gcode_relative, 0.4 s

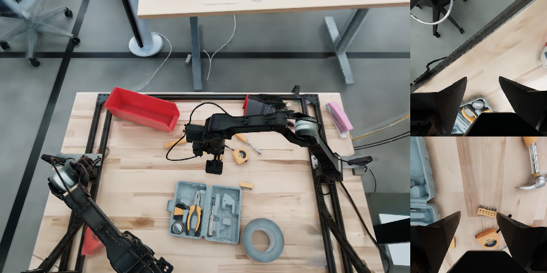R 61 -39 57, -5 2 -100, 99 -10 -5, 65. L -295 179 77, 0 0 -100, 55 83 0, 65. Camera -309 -19 1014, 43 2 -90, 1 -100 -2

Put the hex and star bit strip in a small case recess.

T1 G91 G1 X16.4 Y-14.1 Z0.0 A-1.0 B-1.8 C-9.7 S65.2
T2 G91 G1 X0.0 Y0.0 Z0.0 A0.0 B0.0 C0.0 S64.6
